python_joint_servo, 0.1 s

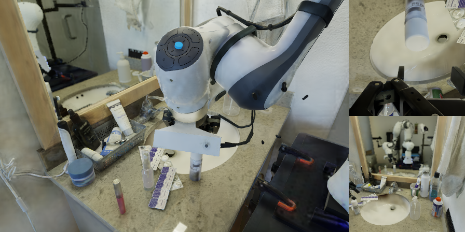R joints 43 4 -9 -145 -49 131 136, 406 148 153, 25 -51 -82, 90 43 0, 68. Camera 127 571 511, 54 -66 -52, -78 -63 -1
arm.servo_j([0.757, 0.071, -0.151, -2.527, -0.853, 2.284, 2.380])
arm.gripper.move(0.068)

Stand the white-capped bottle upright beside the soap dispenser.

arm.servo_j([0.789, 0.061, -0.121, -2.534, -0.809, 2.237, 2.442])
